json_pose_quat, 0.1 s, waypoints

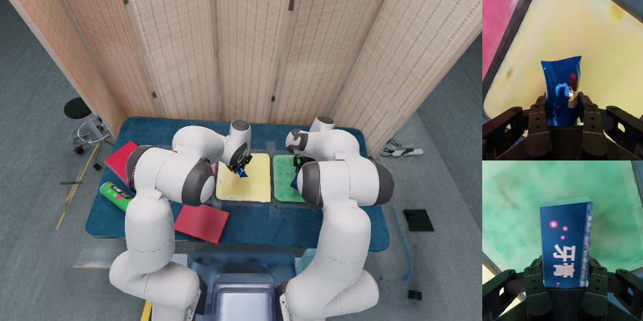R 550 -272 75, -18 6 -98, -45 -89 3, 46. L 544 46 81, 0 0 -100, 55 -83 0, 33. Camera -87 17 1123, 55 2 -84, 7 -100 2
{"right": {"position": [0.550, -0.272, 0.075], "rotation": [0.007, -0.968, 0.233, 0.097], "gripper": 0.046}, "left": {"position": [0.544, 0.046, 0.081], "rotation": [0.001, -0.957, -0.290, -0.002], "gripper": 0.033}}

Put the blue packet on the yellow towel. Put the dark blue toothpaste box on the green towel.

{"right": {"position": [0.562, -0.273, 0.053], "rotation": [0.025, -0.967, 0.230, 0.103], "gripper": 0.006}, "left": {"position": [0.560, 0.033, 0.057], "rotation": [0.001, -0.955, -0.298, 0.000], "gripper": 0.032}}
